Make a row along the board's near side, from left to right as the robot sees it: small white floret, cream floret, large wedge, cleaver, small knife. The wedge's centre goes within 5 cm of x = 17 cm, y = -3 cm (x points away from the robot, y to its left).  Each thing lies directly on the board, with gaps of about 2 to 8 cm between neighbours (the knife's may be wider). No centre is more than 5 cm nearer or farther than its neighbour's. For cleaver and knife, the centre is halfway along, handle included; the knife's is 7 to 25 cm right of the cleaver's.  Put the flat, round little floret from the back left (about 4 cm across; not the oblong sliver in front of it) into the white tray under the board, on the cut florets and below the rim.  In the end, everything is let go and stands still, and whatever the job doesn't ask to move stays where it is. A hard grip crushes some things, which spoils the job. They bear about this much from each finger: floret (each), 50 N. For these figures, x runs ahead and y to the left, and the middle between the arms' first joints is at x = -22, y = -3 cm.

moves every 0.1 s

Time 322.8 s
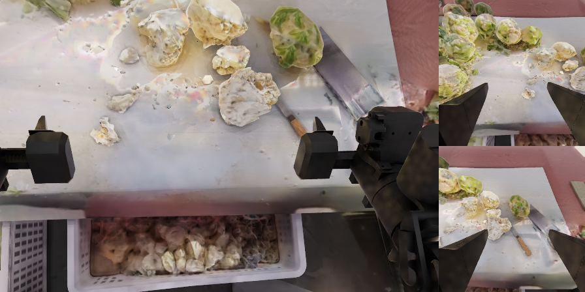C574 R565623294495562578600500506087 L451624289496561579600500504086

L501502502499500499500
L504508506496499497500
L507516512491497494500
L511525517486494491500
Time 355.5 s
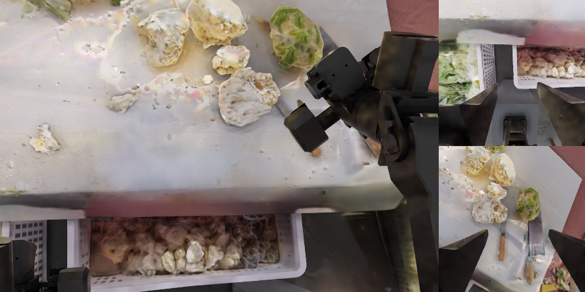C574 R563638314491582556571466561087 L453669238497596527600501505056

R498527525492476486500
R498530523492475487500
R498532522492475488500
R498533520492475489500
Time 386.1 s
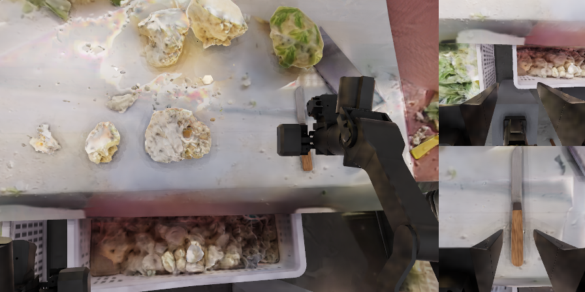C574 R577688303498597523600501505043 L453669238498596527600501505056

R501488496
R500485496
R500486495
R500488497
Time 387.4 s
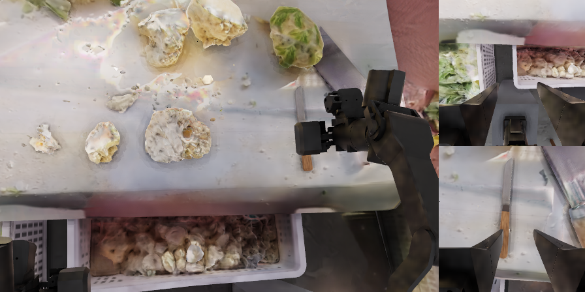C574 R584682305494597524599503515043 L453669238498596527600501505056

R535501514504485502500
R539502513505485501500
R542503511506485501500
R542503508506485501500
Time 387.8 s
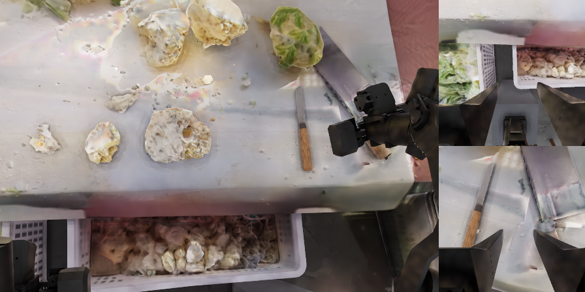C574 R600683310485595529594504535043 L453669238498596527600501505056

R539502506507487500500
R534503503506489499500
R525503502505491499500
R516502501503495500500
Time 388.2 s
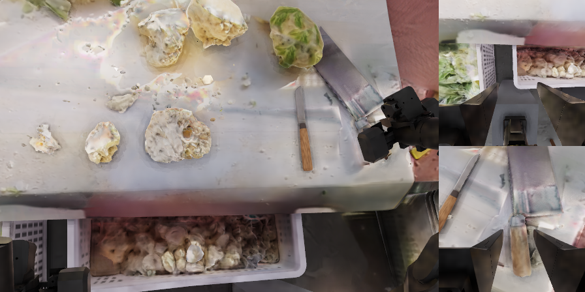C574 R613684312481592534588500548043 L453669238498596527600501505056

R506501500
hold
hold
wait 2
R497505503500497499512
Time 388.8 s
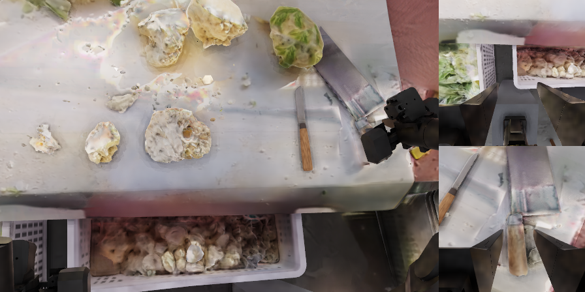C574 R613684312480592534587500549046 L453669238498596527600501505056

R495510505500495499512
R495513506500497500505
R497513506
R498514505
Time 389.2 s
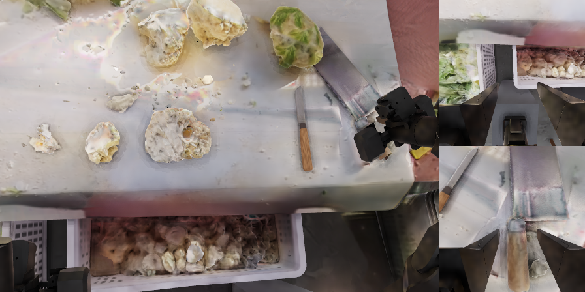C574 R612689314479592534585500552053 L453669238498596527600501505056

R497514505
R497510504
R499506502
R499504502
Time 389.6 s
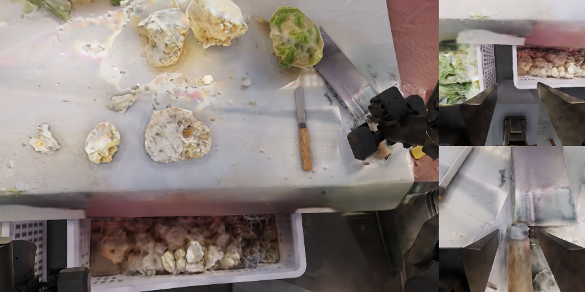C574 R611693315479592534585500552053 L453669238498596527600501505056

R500505501
R500505502
R499503501500500500460
R500501500500500500460
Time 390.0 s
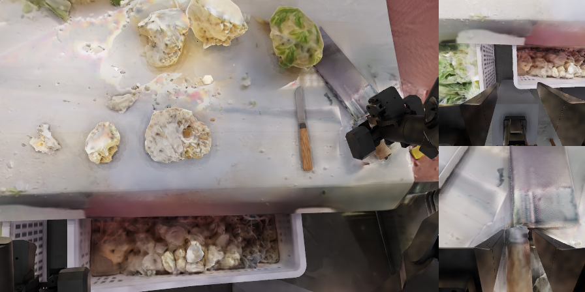C574 R610694316479592534585500552032 L453669238498596527600501505056

R500501499500500500462
R500500500500500500477
R500501499499500500477
R501501500500500500477
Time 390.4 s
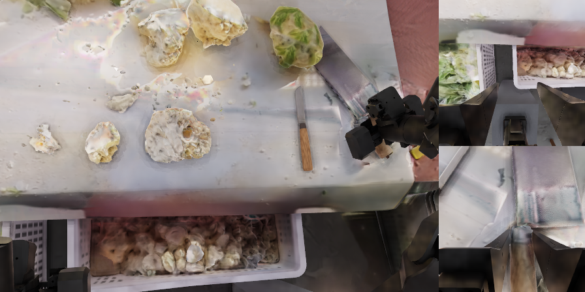C574 R610694316479592534585500552024 L453669238498596527600501505056

R503495498
R505490495
R506487495
R505486497
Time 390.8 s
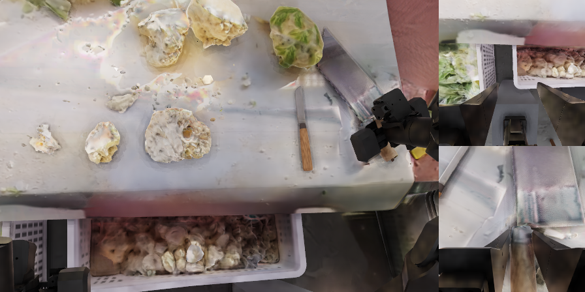C574 R612692314479592532586501552024 L453669238498596527600501505056

R505485498
R505485497
R505484497
R505485498
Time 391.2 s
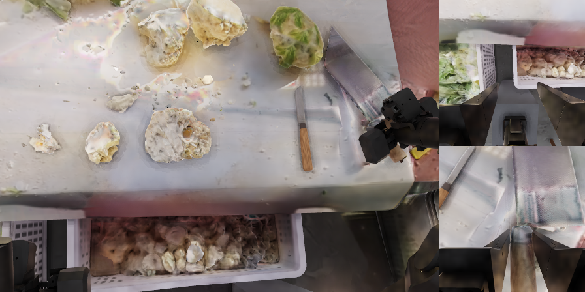C574 R614687312479592532586501552024 L453669238498596527600501505056

R505485498
R506485497
R506484497
R504485497
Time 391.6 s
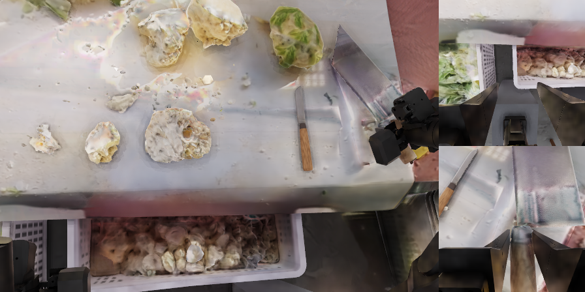C574 R617682311479592532586501552024 L453669238498596527600501505056

R502490499
R500495501
R500497502
R499498501
R499497501
R499498501
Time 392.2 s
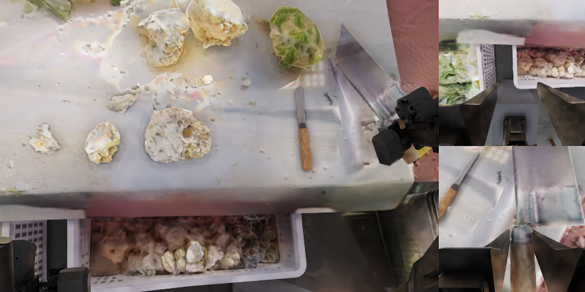C574 R617681311479592533586501552024 L453669238498596527600501505056

R501498501
hold
hold
hold
R492485496499502499490
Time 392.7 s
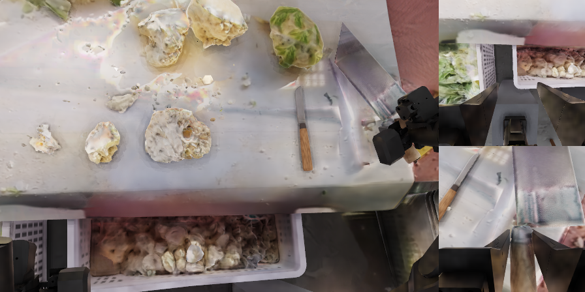C574 R617680310480592533585500552024 L453669238498596527600501505056

R473452485497506499490
R459428473496509499490
R464438473497508500490
R484471485498504500490
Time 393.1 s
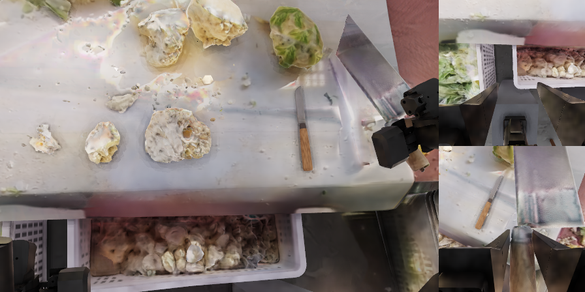C574 R604657302483594531590501544024 L453669238498596527600501505056

R498495496
R501502500
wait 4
R498499500
R491500501500501500490
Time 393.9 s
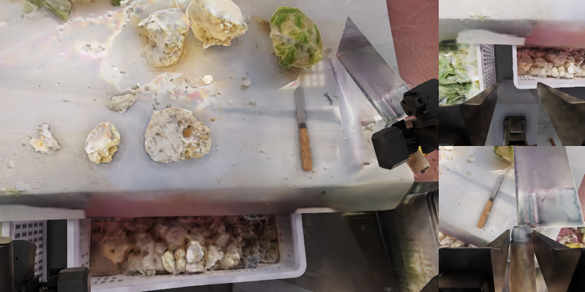C574 R603657302484594530590501543024 L453669238498596527600501505056

R481501500499503500490
R470500500498504500490
R463500499498505499490
R458501497498507499490
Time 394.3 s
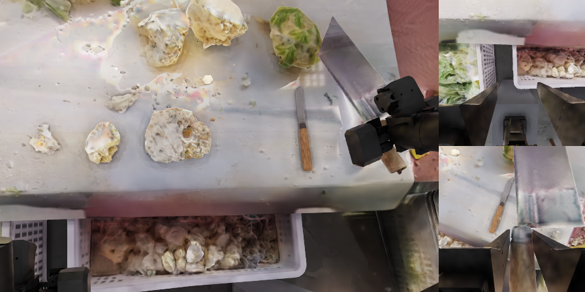C574 R591657301487595529592501538024 L453669238498596527600501505056

R454501495498508499490
R452501491499509499490
R451502488500509499490
R452503485501509500490
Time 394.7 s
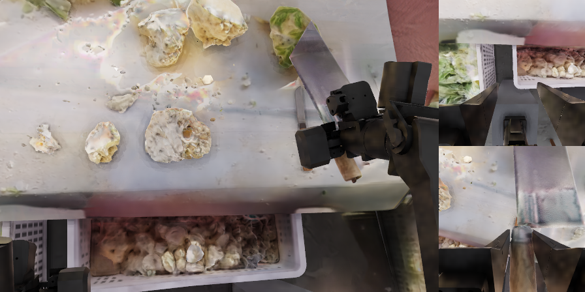C574 R571657297492595529596499527024 L453669238498596527600501505056

R454503483502509500490
R459502482503509500490
R463502481503509501490
R469502482503508501490
